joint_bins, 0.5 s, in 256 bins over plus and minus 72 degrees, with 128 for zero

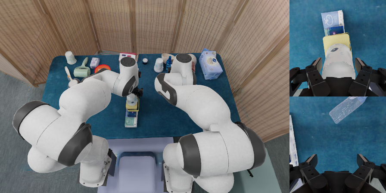R joints 1 -22 10 -154 5 133 -41, 382 -180 211, 0 0 -100, 5 -100 0, 85. L joints 0 -18 -28 -153 -12 136 -59, 357 66 188, 0 0 -100, -8 -100 0, 69. Camera -154 -42 1141, 48 3 -88, 8 -100 1

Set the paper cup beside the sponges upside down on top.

128 128 128 128 128 128 128 254 127 123 129 129 127 122 129 255
